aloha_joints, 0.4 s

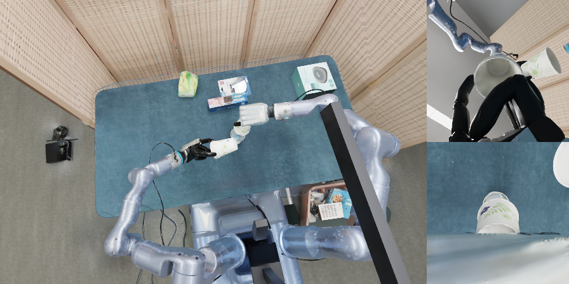R joints 80 -66 -2 -56 -133 62 33, 459 -42 257, 0 10 -100, -7 99 10, 55, tips -22 87 127, -34 131 143, -36 73 93, -45 82 72, -60 80 61. L joints -19 -90 -81 -88 -106 53 128, 363 98 245, 4 -92 39, 67 -26 -69, 72, tips 33 78 131, 46 140 137, 41 79 82, 52 86 67, 65 83 53. Camera 139 135 1113, 28 -4 -96, -15 -99 -1
[-0.328, -1.567, -1.405, -1.533, -1.850, 0.917, 2.239, 0.70, 0.033, 0.078, 0.131, 0.046, 0.140, 0.137, 0.041, 0.079, 0.082, 0.052, 0.086, 0.067, 0.065, 0.083, 0.053, 1.389, -1.151, -0.027, -0.984, -2.314, 1.074, 0.574, 0.53, -0.022, 0.087, 0.127, -0.034, 0.131, 0.143, -0.036, 0.073, 0.093, -0.045, 0.082, 0.072, -0.060, 0.080, 0.061]

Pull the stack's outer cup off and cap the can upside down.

[-0.324, -1.565, -1.408, -1.533, -1.848, 0.913, 2.239, 0.66, 0.033, 0.078, 0.131, 0.046, 0.140, 0.137, 0.041, 0.079, 0.082, 0.052, 0.086, 0.067, 0.065, 0.083, 0.053, 1.471, -1.165, -0.057, -0.973, -2.347, 1.009, 0.631, 0.48, -0.022, 0.086, 0.127, -0.034, 0.131, 0.143, -0.036, 0.073, 0.093, -0.045, 0.082, 0.072, -0.060, 0.080, 0.061]
